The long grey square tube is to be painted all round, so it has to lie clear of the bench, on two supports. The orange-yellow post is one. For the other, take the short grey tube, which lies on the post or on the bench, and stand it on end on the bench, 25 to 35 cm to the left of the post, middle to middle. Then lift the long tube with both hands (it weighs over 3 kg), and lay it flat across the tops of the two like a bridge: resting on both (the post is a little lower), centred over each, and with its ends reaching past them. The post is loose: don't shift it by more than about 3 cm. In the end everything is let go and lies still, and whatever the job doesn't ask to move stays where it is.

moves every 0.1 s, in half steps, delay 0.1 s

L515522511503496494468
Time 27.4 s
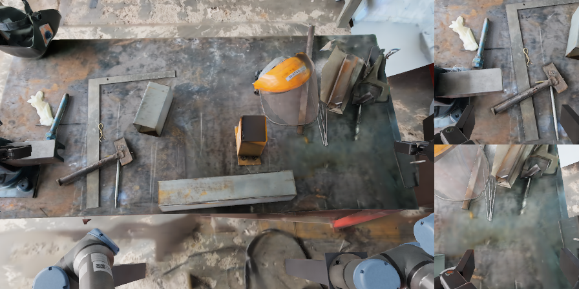C569 R641702326500588548600500499087 L359702322498588548600501501088

L532544521503492488468
L561578540506484476469
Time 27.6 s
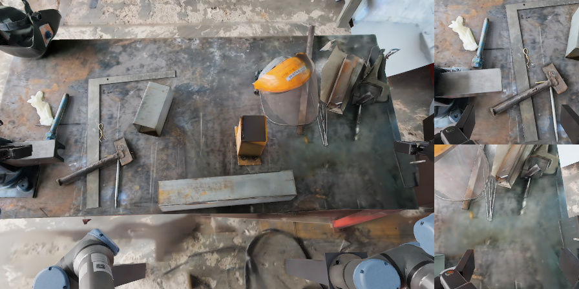C569 R641702326500588548600500499087 L360704323499588548600500503080

L578592547509480471483
L591604556511474463500
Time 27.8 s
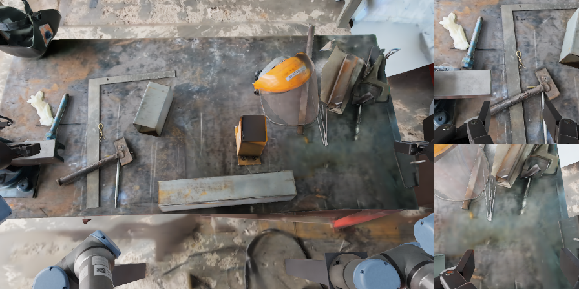C569 R641702326500588548600500499087 L365711327503586550599492508057

L595598557514474461500
L597592559514470457500
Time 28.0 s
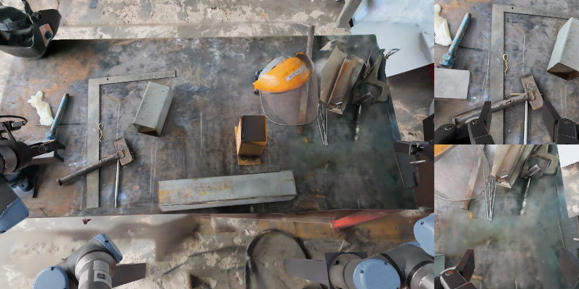C569 R641702326500588548600500499087 L373720332508584554597481515056

L597588557514470455500
L593582557514468453500
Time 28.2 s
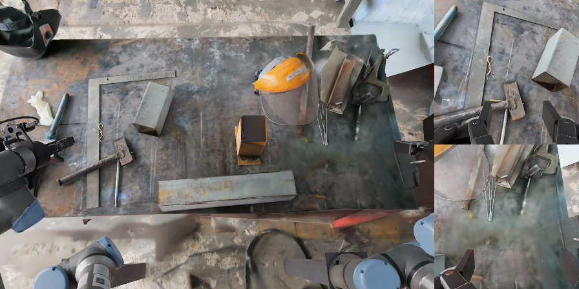C569 R641702326500588548600500499087 L382729337514580559592467523056

L589576556514470453500
L585570556514470455500
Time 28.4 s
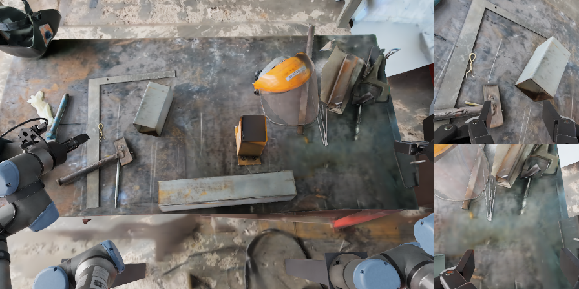C569 R641702326500588548600500499087 L390736343519574564583453530056

L583568554514470455500
L578566551512470455500
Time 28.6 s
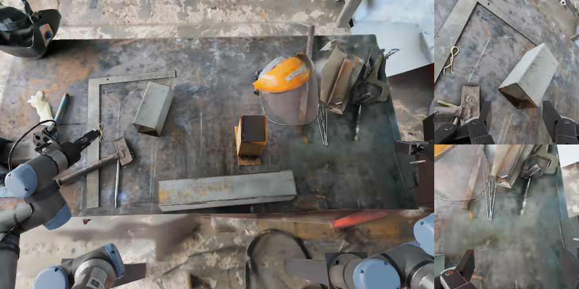C569 R641702326500588548600500499087 L398742348523568570572440535056

L572564549512470457500
L566564548512472459500
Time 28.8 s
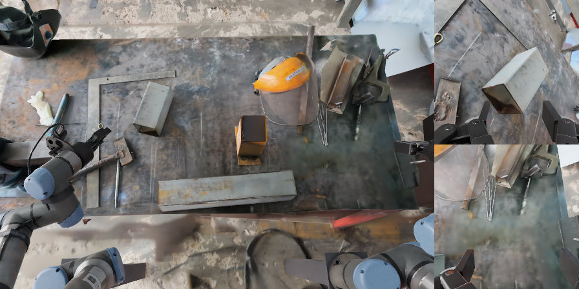C569 R641702326500588548600500499087 L405748353525562575560429538056

L564566546512472461500
L564576548512472459500
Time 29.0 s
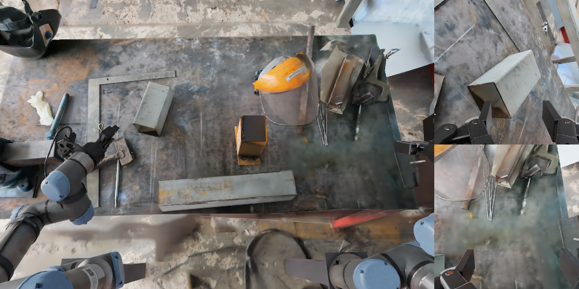C569 R641702326500588548600500499087 L410753357526555579547421540056

L568584548512472457500
L562584546511476463500
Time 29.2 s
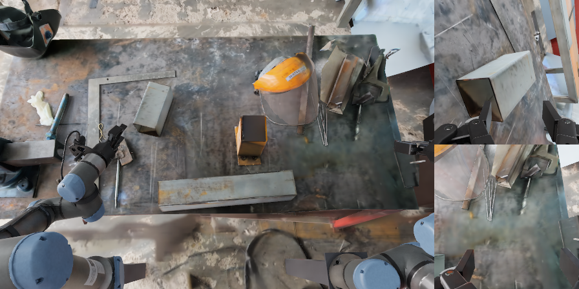C569 R641702326500588548600500499087 L416760361525549584532414540056

L555578539509480469500
L540560528506486480500
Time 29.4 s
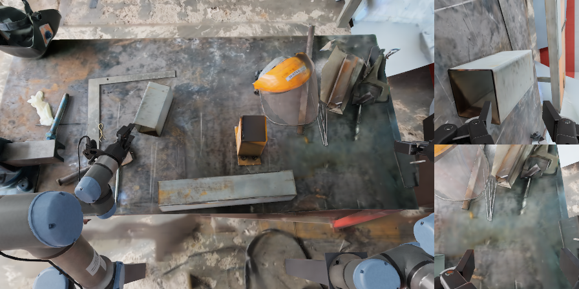C569 R641702326500588548600500499087 L422768365524543587519410539056

L530548519503490486500
L515522509503496494500
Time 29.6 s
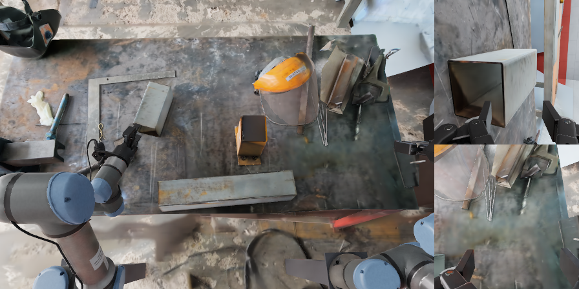C569 R641702326500588548600500499087 L425772367523540589512408538056

L508510505
hold
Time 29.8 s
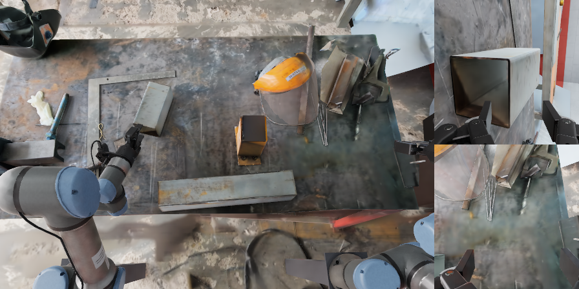C569 R641702326500588548600500499087 L427775368522539589509408538056

hold
hold
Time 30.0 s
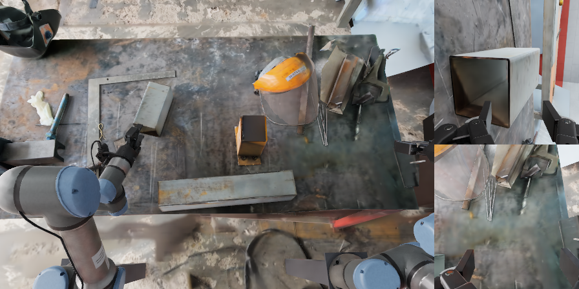C569 R641702326500588548600500499087 L427775368522539589509408538056

hold
L503506516
L507512533
L511522557
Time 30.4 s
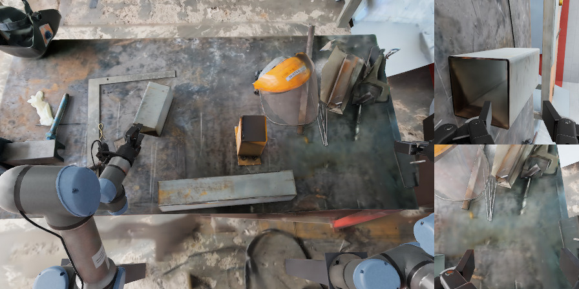C569 R641702326500588548600500499087 L427776370522538590509408537056

L514526568
L514526568
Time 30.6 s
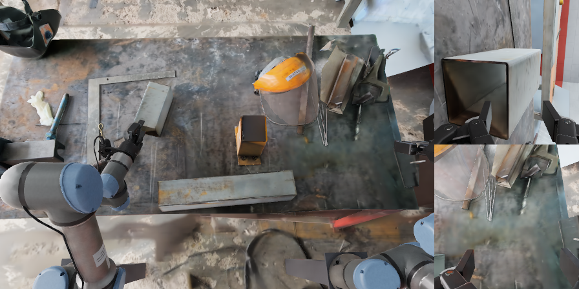C569 R641702326500588548600500499087 L428778375522538590509408537056

L513524557
L510518541
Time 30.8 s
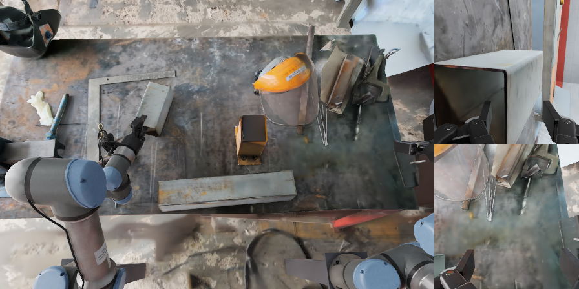C569 R641702326500588548600500499087 L429780381522538590509408537056

L507514529
L505508512
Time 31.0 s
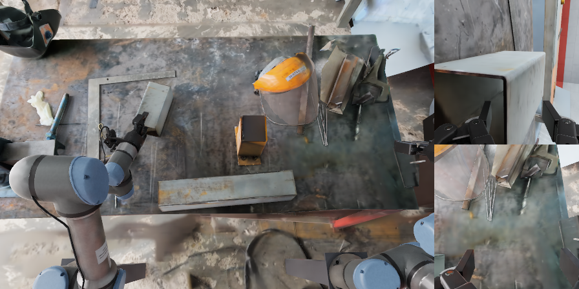C569 R641702326500588548600500499087 L430781385522538590509408537056

L501504506
hold
